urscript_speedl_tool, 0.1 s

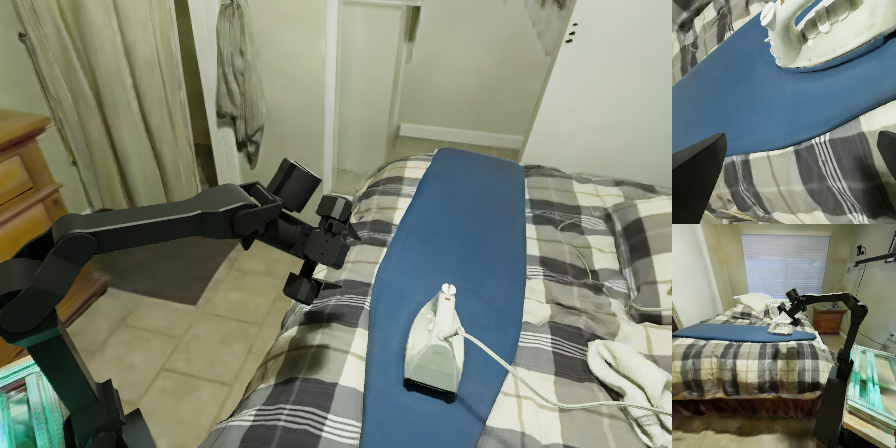R 31 452 524, 70 65 29, -36 68 -64, 86. Camera 779, 2 58 82, 100 -3 0

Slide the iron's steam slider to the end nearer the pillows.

speedl(in_tool([0.039, -0.042, 0.145, -0.11, 0.27, 1.66]), a=5)
rq_move(0)
